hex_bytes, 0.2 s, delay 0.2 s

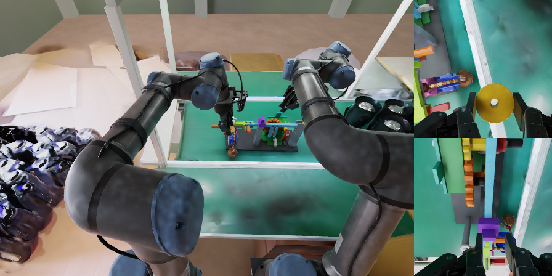R 346 639 726, -43 90 1, -2 0 -100, 26. L 89 634 589, 27 96 -7, -27 1 -96, 43. Camera 914, -1 76 65, 100 1 0

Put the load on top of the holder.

800800800800800800B567B65C69137FC800817F8D
